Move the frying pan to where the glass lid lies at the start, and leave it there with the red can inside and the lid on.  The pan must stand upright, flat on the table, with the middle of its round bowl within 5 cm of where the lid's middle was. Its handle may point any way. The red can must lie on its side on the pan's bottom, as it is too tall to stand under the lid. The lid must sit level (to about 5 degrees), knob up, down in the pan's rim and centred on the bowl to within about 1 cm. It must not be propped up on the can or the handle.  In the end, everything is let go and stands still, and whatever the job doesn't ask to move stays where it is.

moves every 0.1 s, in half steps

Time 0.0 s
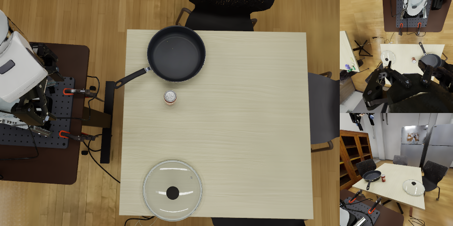C584 R440626270502597476502524597087e320575283

R516526501505490497500
R531552501508480496500
R531552501509482497500
R535566502512478495500
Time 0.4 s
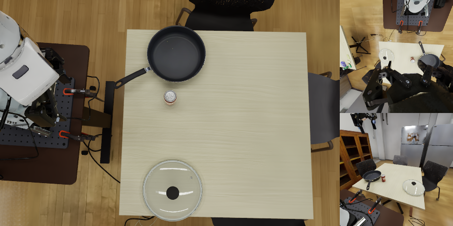C584 R444632270505597478496523597087e321574281

R542572505514472494500
R548580507517468493500
R535562509514476494500
R537566509514474494500
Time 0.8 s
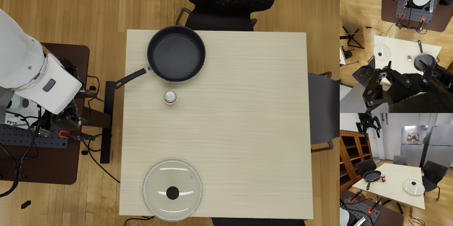C584 R450642269509598483484518597087e323573278

R543568511517472493500
R549578511519468491500
R535562509514476494500
R537564509514476494500
